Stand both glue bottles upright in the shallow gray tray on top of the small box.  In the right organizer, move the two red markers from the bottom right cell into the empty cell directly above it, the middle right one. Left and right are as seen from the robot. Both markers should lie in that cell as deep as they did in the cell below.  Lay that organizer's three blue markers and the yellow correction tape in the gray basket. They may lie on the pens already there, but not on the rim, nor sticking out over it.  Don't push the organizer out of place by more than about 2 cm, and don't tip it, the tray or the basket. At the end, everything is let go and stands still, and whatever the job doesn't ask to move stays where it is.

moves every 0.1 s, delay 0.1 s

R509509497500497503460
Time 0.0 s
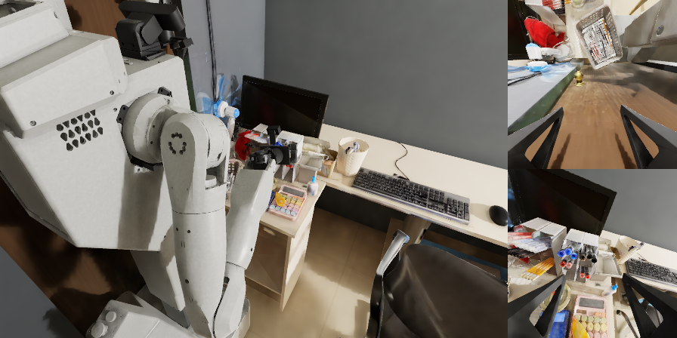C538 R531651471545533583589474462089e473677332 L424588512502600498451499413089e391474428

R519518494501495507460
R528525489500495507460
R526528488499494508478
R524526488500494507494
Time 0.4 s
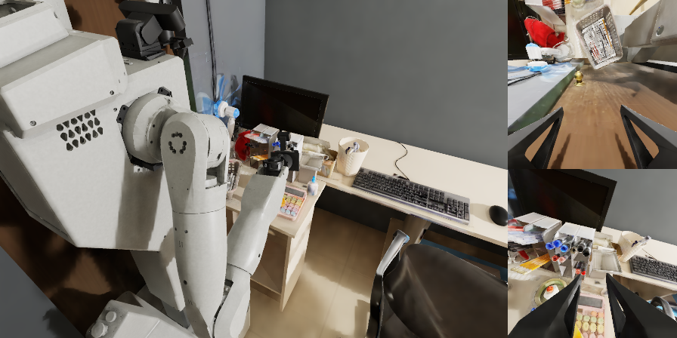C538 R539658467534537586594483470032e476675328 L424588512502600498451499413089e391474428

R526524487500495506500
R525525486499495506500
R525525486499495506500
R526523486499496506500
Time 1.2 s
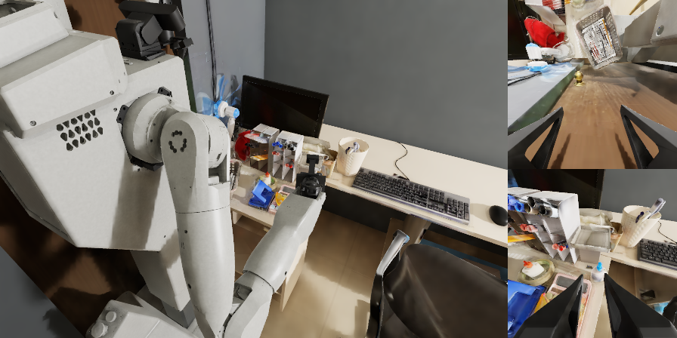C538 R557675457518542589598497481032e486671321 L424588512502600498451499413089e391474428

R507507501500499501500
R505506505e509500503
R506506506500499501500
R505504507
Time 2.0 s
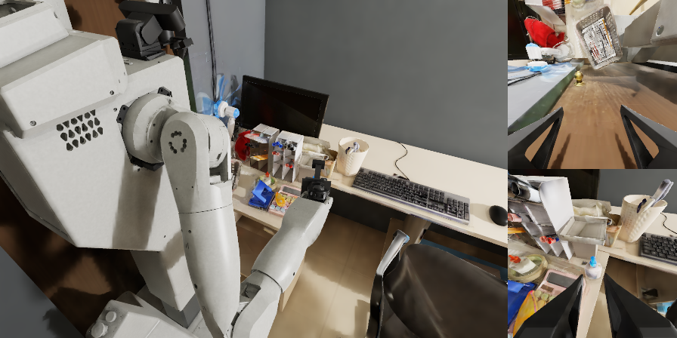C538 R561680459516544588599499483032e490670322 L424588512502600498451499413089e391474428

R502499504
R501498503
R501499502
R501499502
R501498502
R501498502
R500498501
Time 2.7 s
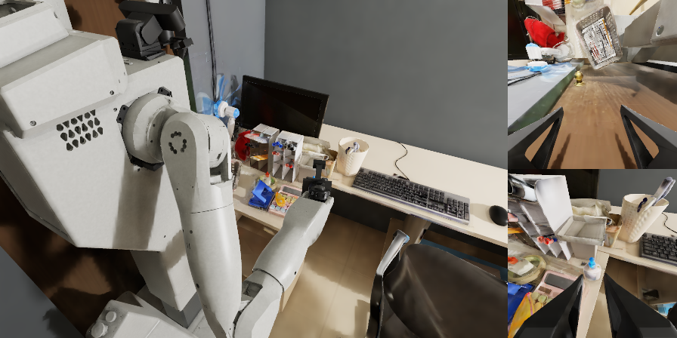C538 R561680459516544589599499483032e491671323 L424588512502600498451499413089e391474428

hold
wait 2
R500505508
R501509516
R501506514
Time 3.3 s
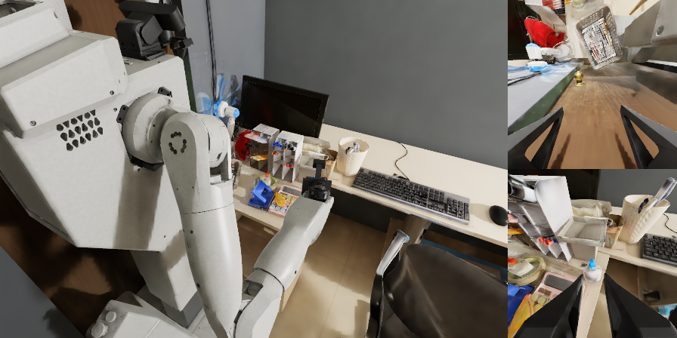C538 R560682462514544589599500484032e492671324 L424588512502600498451499413089e391474428

R503502511
R504504510
R503505512
R502503509
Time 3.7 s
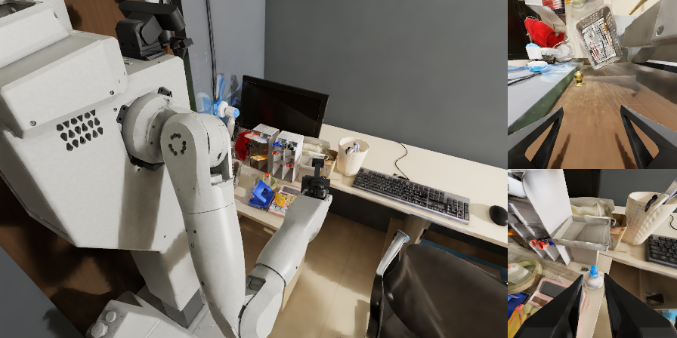C538 R561684467514544589599500484032e493673328 L424588512502600498451499413089e391474428

R502501507
R502503506
R502504507
R501503507
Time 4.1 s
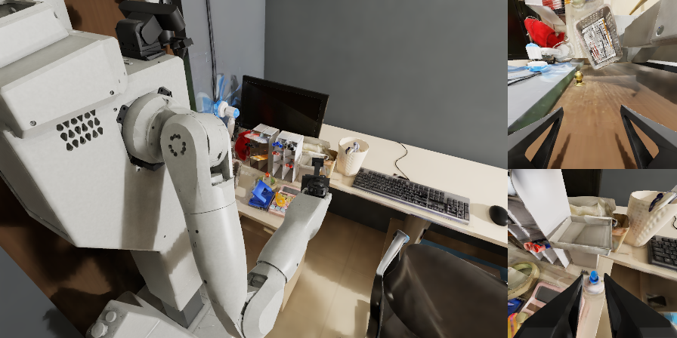C538 R562685469515544589599499484032e494674331 L424588512502600498451499413089e391474428

R502502507
R502502505
R501501502
R500500501
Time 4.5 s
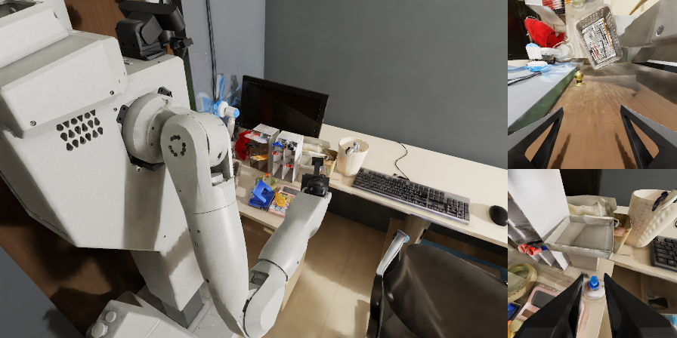C538 R562686471515543589599499484032e495674332 L424588512502600498451499413089e391474428

hold
hold
R500500500500500500468
R500500500500500500468
R500500500500500500483
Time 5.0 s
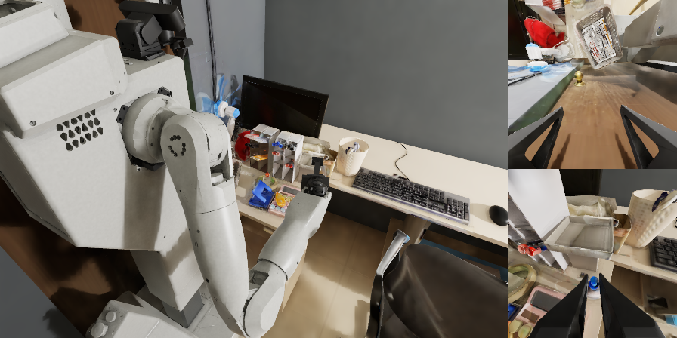C538 R562686471515543589599499484014e495674332 L424588512502600498451499413089e391474428

R500500500500500500486
R500500500500500500486
R500500500500500500486
R501487500
R501473499
R499457500
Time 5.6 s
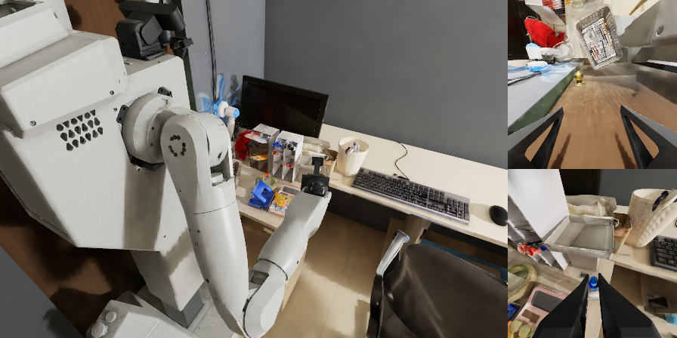C538 R562684471515545588599500483015e496674333 L424588512502600498451499413089e391474428

R498443503
R494439505
R490440506
R490450505
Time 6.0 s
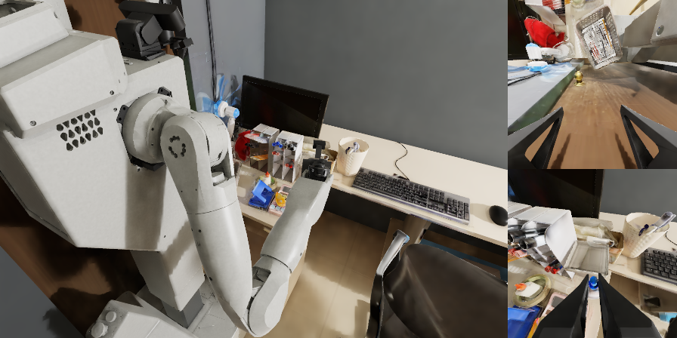C538 R560663472515545588599500483015e500674335 L424588512502600498451499413089e391474428

R492458505e518496506
R496477503e514495500
R499491501
hold
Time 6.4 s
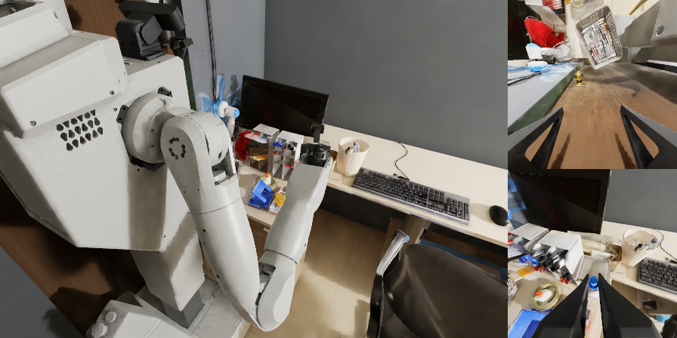C538 R558652473515543589599499484015e504673337 L424588512502600498451499413089e391474428

hold
hold
R502501514
R503502529
R504498539
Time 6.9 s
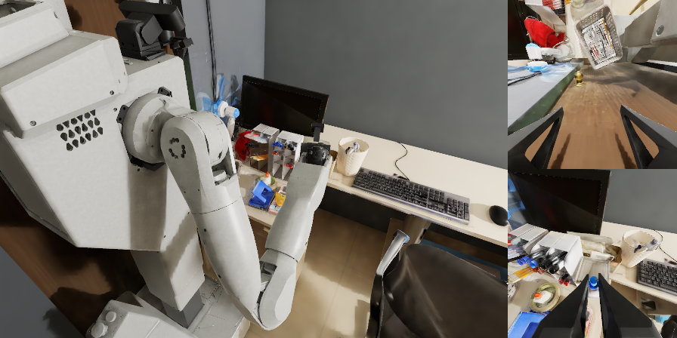C538 R557653478514544589599500484015e507674341 L424588512502600498451499413089e391474428

R507492537e523500531
R508491533e523497526
R505493519
R504498515
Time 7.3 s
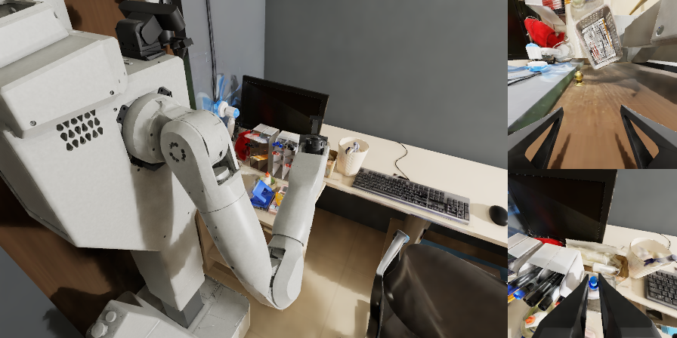C538 R559651491515543589599499484015e512674351 L424588512502600498451499413089e391474428

R503505514
R502507516e513495505
R502502514e515493503
R503498507
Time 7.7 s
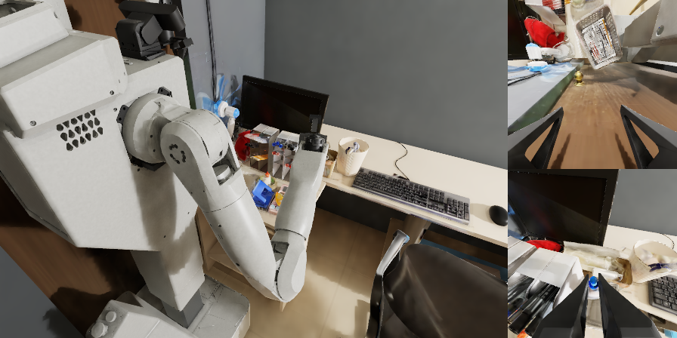C538 R559656496514545588599501484015e515674354 L424588512502600498451499413089e391474428

R505500502
R502504501
R501507500e509493490
R501508499e511492488
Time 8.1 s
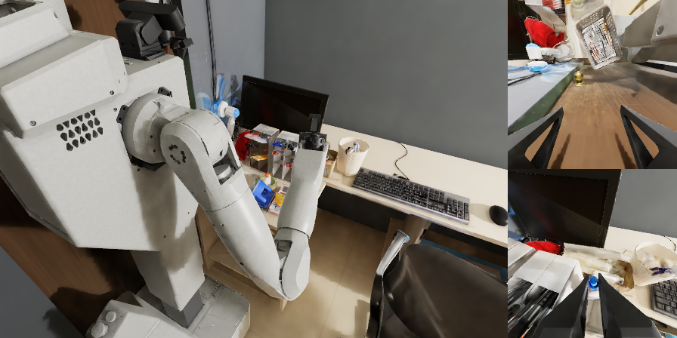C538 R560654497516542589599500483015e518672354 L424588512502600498451499413089e391474428

R501508498
R501508498
R500505500
R500502500e505496496
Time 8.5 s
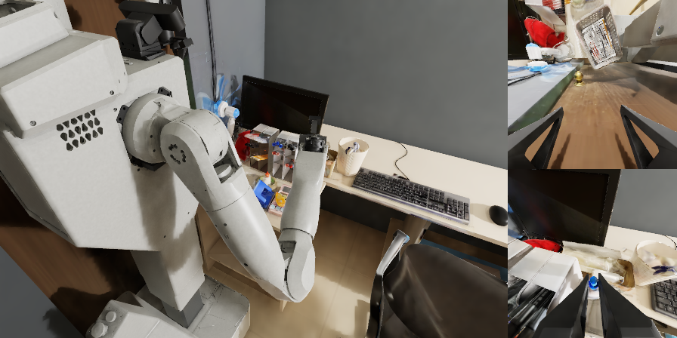C538 R560657497515543589599499484015e520671351 L424588512502600498451499413089e391474428

Re505496496
hold
hold
hold
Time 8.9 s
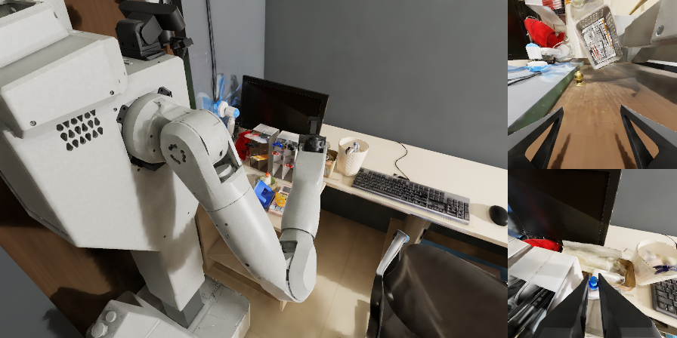C538 R560658497515543589599499484015e521670351 L424588512502600498451499413089e391474428

hold
R501500499500500500518
R501500499500500500518
R501500500500500500516
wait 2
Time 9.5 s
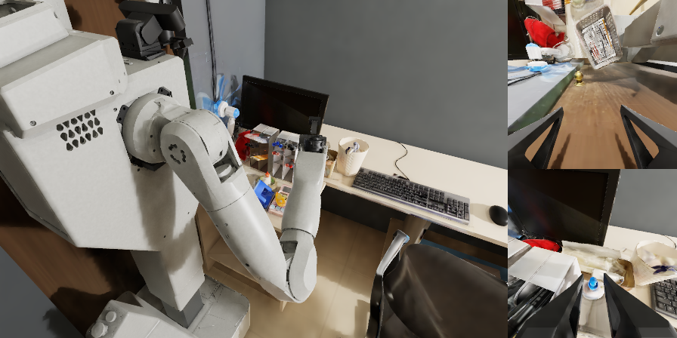C538 R560657497515543589599499484031e521670350 L424588512502600498451499413089e391474428

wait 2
R498494489
R496487479
R490499472498493500500
R483515472497486500500e523469454
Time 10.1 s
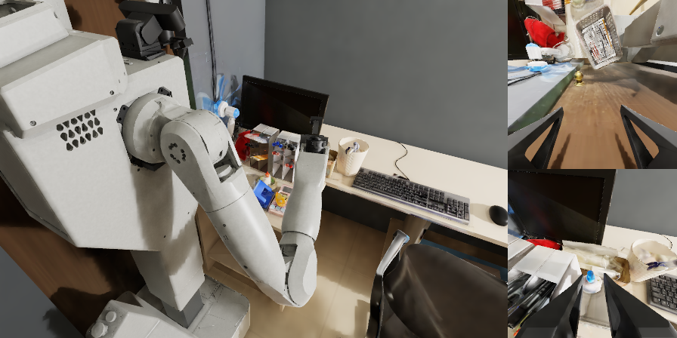C538 R559653491512542590599500487031e522667344 L424588512502600498451499413089e391474428

R481525474495486499500e524467455
R477528475495488499500e517471461
R474525479496489500500
R471522482497491500500
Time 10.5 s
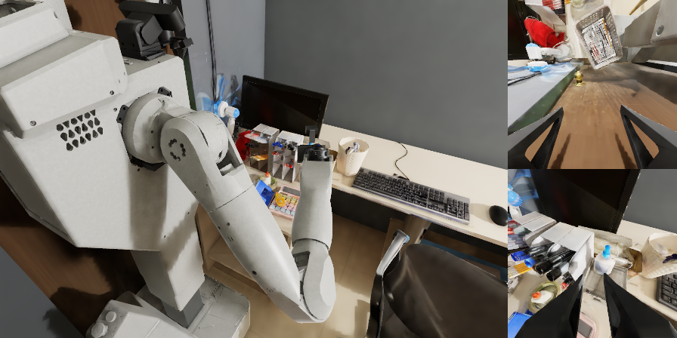C538 R551663482497547588600499504031e528658331 L424588512502600498451499413089e391474428

R469519484497492500500
R469518485498492500500
R469517485498493499500
R468516484498494499500
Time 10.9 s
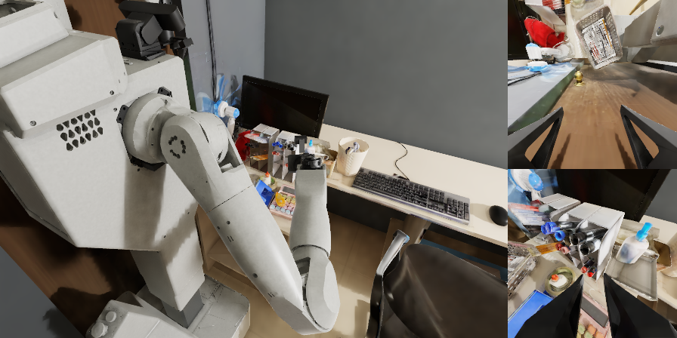C538 R540670477488549586599500514031e527654323 L424588512502600498451499413089e391474428

R467515485498494500500
R468515487498495500500
R472513489499495499500
R475510491499496499500
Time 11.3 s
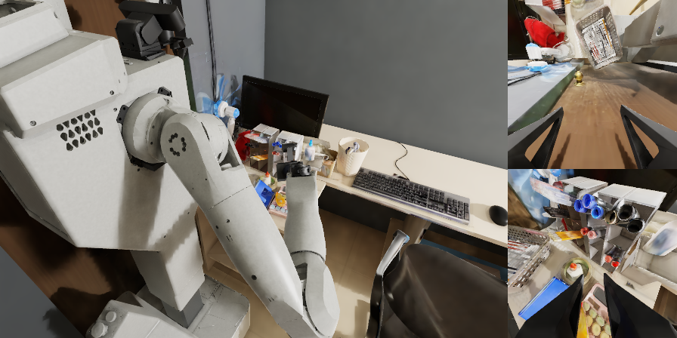C538 R527675472481551584598500522031e525652318 L424588512502600498451499413089e391474428

R481508492499497499500
R487505495
R491505500
R493506504500499500500
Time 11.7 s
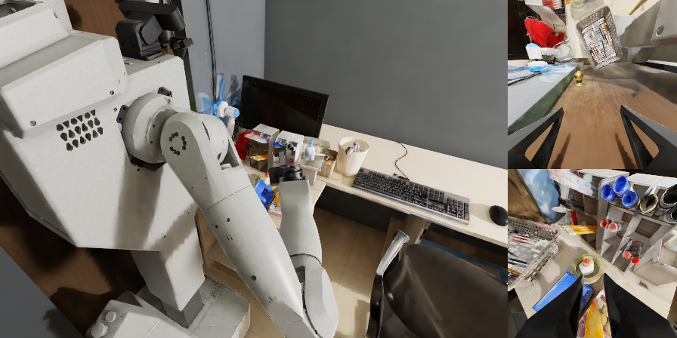C538 R521678470479552583597500525031e524651317 L424588512502600498451499413089e391474428

R494505506
R497502507
R498502507
R497503506
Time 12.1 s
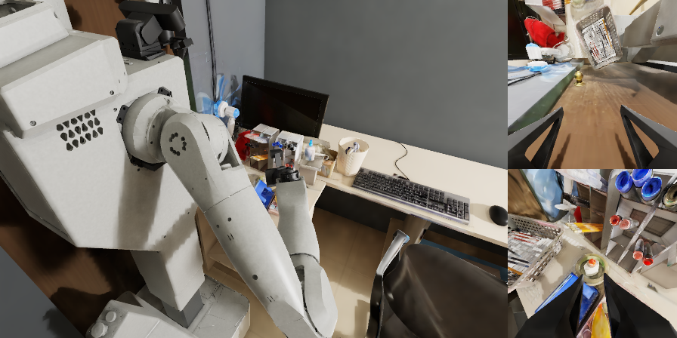C538 R519680471478552582596500526031e524652318 L424588512502600498451499413089e391474428

R496504506500499500500
R497502504
R500499503
hold
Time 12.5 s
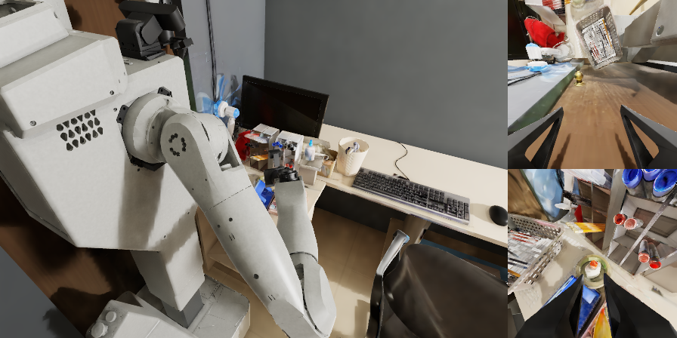C538 R517682472477553582596501527031e524653319 L424588512502600498451499413089e391474428

hold
hold
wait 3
R498505507
R495510514
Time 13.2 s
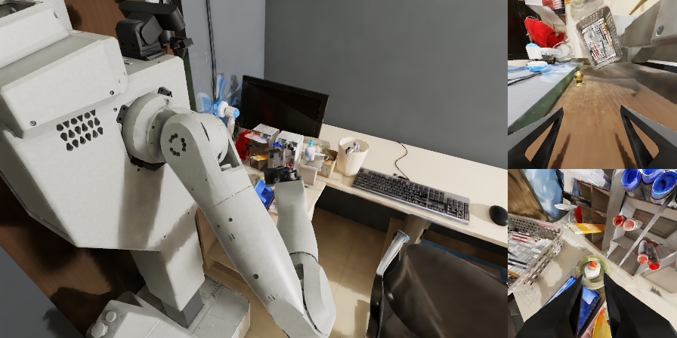C538 R517682473477552582596500527031e523654320 L424588512502600498451499413089e391474428

R496508512
R499505511
R500505510
R500506511
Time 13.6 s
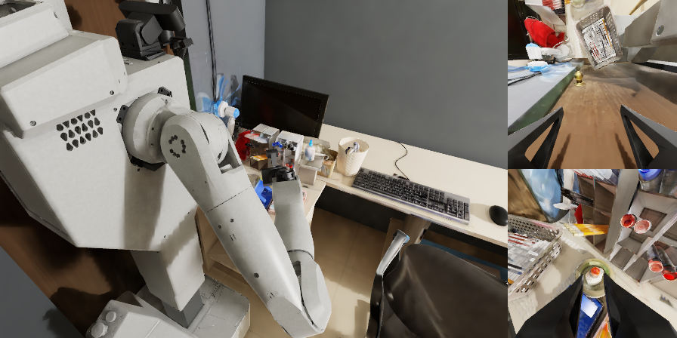C538 R515685478477552582596500527031e523658324 L424588512502600498451499413089e391474428

R499504507
R499504505
R499504505
R499505507
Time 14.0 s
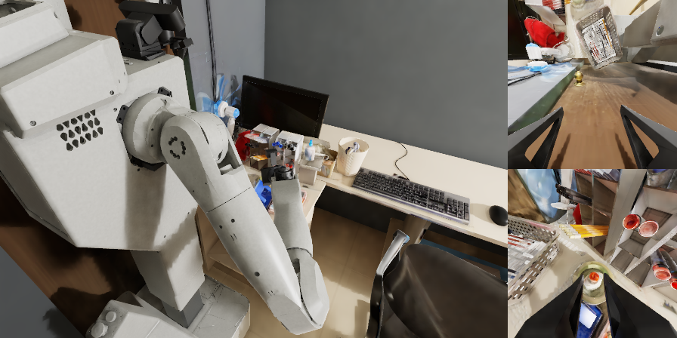C538 R515686480477552582596500527031e522659327 L424588512502600498451499413089e391474428

R499505507
R500504507
R500503504
hold
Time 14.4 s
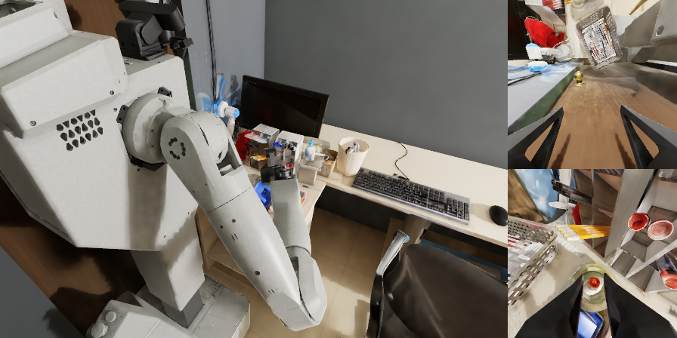C538 R514688483477552582596500527031e522661329 L424588512502600498451499413089e391474428

hold
hold
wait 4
R500500499500500499469
R500500500500500500469
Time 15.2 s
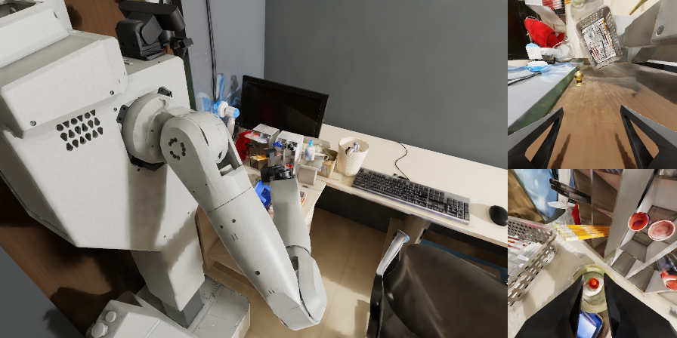C538 R514688483477552582596500527017e522661329 L424588512502600498451499413089e391474428

R500500499500500500483
R500500500500500500486
R500500500500500500486
R500499500500500500486
R499487499
R500475500
